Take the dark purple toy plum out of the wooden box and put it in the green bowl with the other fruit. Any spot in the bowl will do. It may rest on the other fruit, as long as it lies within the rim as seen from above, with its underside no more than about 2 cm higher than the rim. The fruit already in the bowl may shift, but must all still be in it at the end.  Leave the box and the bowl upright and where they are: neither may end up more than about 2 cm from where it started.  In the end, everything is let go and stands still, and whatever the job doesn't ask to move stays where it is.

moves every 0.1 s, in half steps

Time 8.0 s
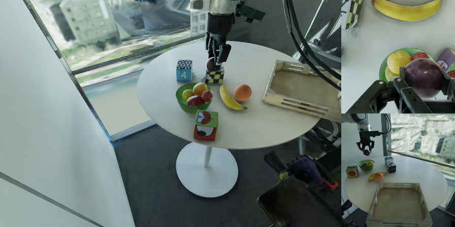C546 R527580381497600499522500402050e606465303

R347578482502500492490
R374602491503502493490
R398618498503502493490
R432616510504504495490
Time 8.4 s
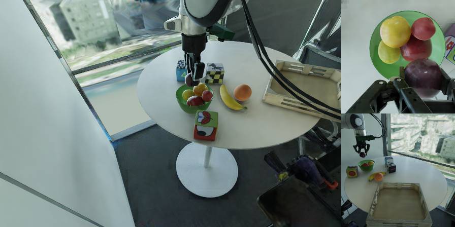C546 R510591375498600497524498403050e596473309

R453608519505504497490
R468588521508504498490
R475570520508504498490
R478554518508504498490
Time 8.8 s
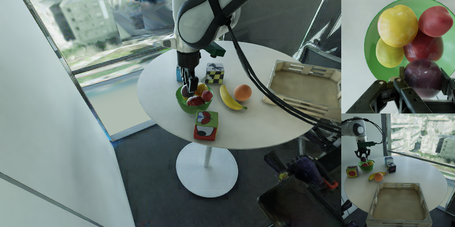C546 R507603376499600497523497403050e591480313

R480544514508502498490
R482532513508502498490
R484526512508502498490
R484520512508502498490
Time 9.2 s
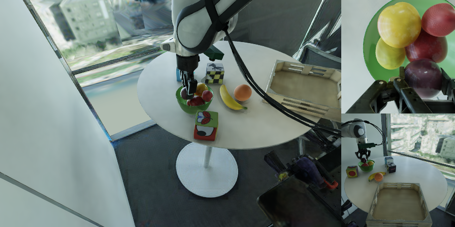C546 R506605376499600496523497403050e590481314

R486520511509502499490
R486520511508502498490
R487520510508502498490
R489518509506502499490
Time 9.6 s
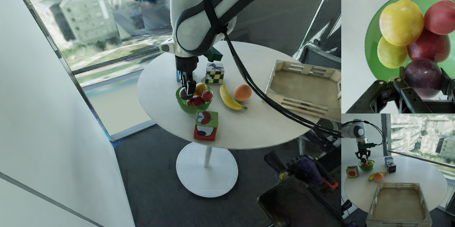C546 R505606377499600498522498403050e589482314

R493514509
R498508508
R501502506
R505500504
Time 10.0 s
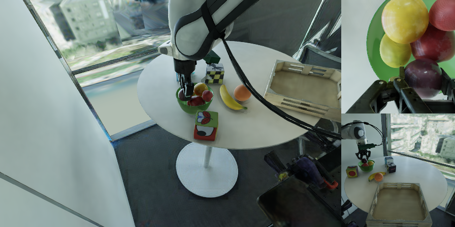C546 R504608378499600500522500402050e588483315

R503498501
hold
hold
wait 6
R503498498500500500514
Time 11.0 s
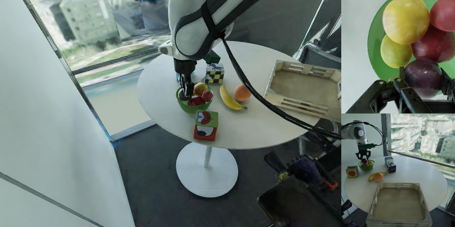C546 R504608378499600500522500402050e588484315

R503498498500500500513
R503496498500500500513
R503494498500500500507
R503476498
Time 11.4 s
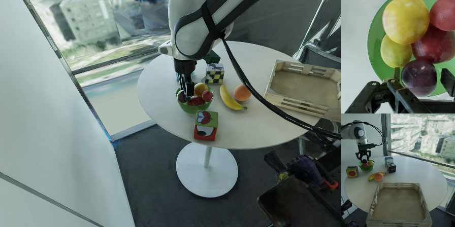C546 R504607378499600500522500402063e588483314

R503458498
R503424498
R507396496
R508382493499500498510
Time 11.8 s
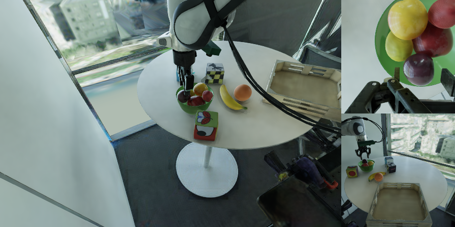C546 R504598379499600501522502402064e590480312

R507378491498500497510
R506400490496500498524
R505424488496500498516
R503458489496500500514
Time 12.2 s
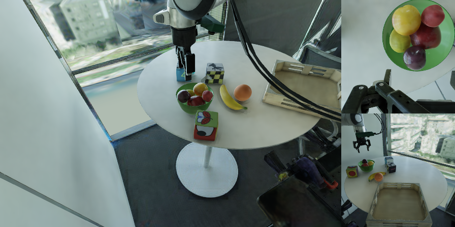C546 R504583379500600502522502402087e594475309

R503484489
R504496491
R504502491
R504502491
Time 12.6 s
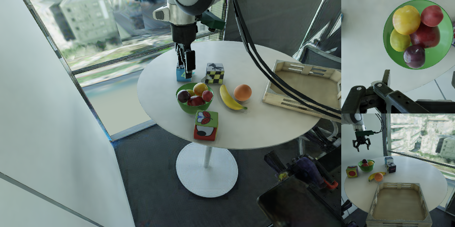C546 R504582379499600502522502402088e594474308

R503502489
R502500492
R500500493
hold
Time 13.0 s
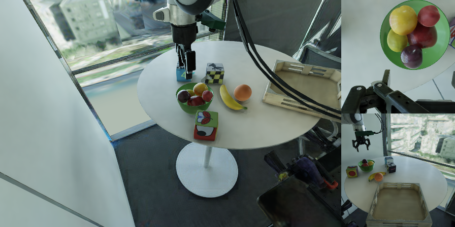C546 R505582378500600501521501402088e594474308

hold
hold
hold
hold
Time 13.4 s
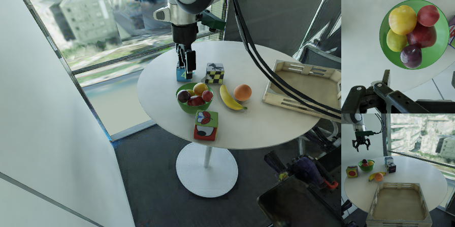C546 R505582378499600500521500402088e594474309

hold
hold
hold
hold
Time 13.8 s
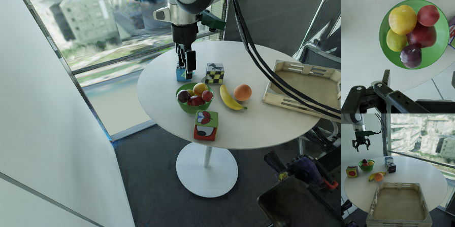C546 R505582378499600500522500402088e594474309

hold
hold
hold
hold
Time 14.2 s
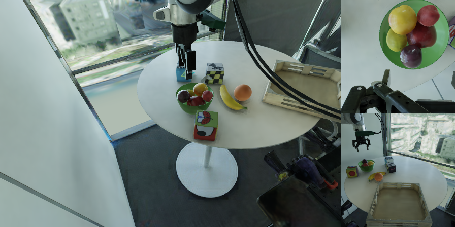C546 R505582378499600500522500402088e594474309

hold
hold
hold
hold
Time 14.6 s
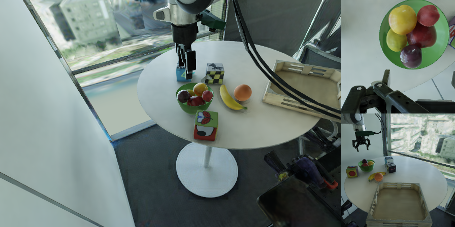C546 R505582378499600500522500402088e594474309

done
